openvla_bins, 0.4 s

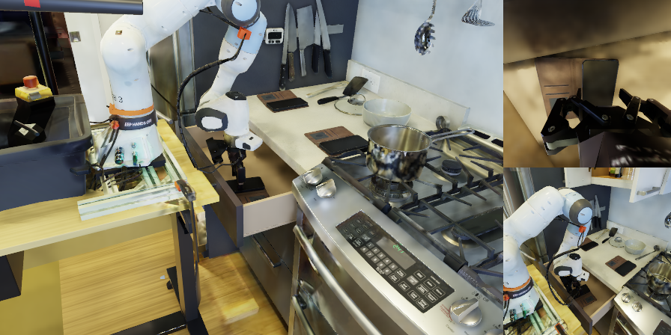R -52 56 1457, -1 85 53, -24 -51 82, 88. Camera 638, 0 -86 -52

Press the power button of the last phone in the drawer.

127 128 128 128 128 128 255
